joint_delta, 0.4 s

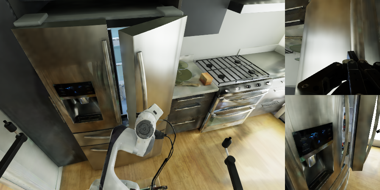R joints -15 -65 -21 -153 -7 139 -17, 331 -230 416, 75 -20 -63, 24 97 -2, 0. Camera -228 -106 1097, 72 -12 -68, -16 -99 0

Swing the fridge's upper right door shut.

R543538559479528573562501
